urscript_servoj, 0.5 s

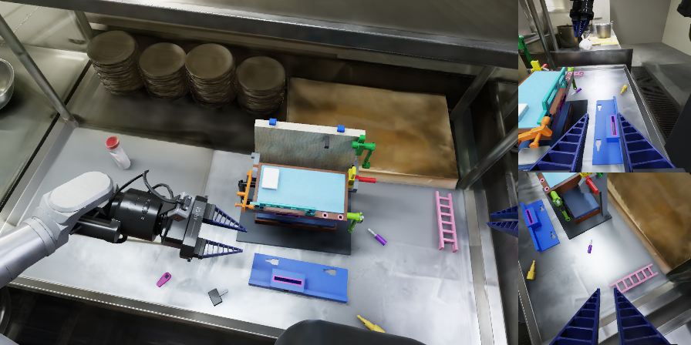R joints -104 -93 95 -73 37 -74 21, 446 -335 217, 26 56 -79, 91 -42 0, 20. L joints -39 88 -49 -100 -6 -62 21, 327 135 188, 0 -99 -17, -100 0 -4, 39. Camera 95 54 851, 50 10 -86, 19 -98 0
servoj([-1.8083, -1.6313, 1.6628, -1.2661, 0.6391, -1.2872, 0.3693]) # right
rq_move(205) # right
servoj([-0.6855, 1.5294, -0.8633, -1.7396, -0.1020, -1.0779, 0.3721]) # left
rq_move(159) # left

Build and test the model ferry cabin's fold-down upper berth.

rq_move(204) # right
servoj([-0.6092, 1.5809, -0.8546, -1.7489, -0.1172, -1.1105, 0.3863]) # left
rq_move(156) # left
